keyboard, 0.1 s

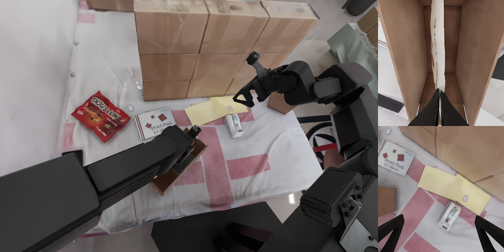R 272 439 362, -34 88 32, 70 0 72, 99. L 30 523 125, -1 100 -1, 75 0 -67, 2. Base. Camera 711, 15 89 43, 99 -17 0

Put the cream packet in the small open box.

L> a1 f3 w2 i1 x2
